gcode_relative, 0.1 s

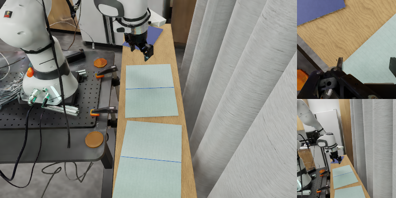R 324 138 102, 2 19 -98, 72 -68 -12, 77. Camera 340 -615 748, 2 62 -79, 100 -3 0

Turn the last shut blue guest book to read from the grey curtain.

G91 G1 X-1.9 Y13.6 Z-0.4 A-0.8 B-0.5 C2.5 S82.0
